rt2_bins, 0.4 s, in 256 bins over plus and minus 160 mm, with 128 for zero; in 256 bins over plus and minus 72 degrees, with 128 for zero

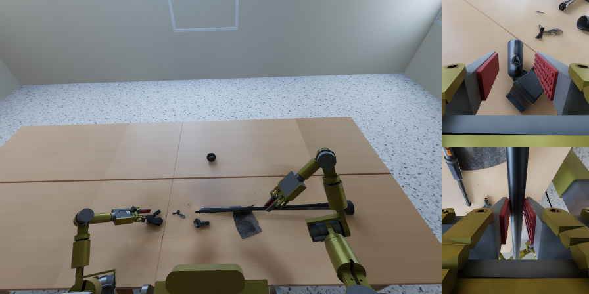R 439 -243 292, -22 59 -77, -97 -16 15, 16. L 546 408 53, 39 -70 -60, -76 -61 21, 41. Camera -71 -44 1213, 70 2 -71, -1 -100 -3

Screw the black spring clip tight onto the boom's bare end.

0 128 128 128 128 128 128 255 141 104 108 128 128 127 130
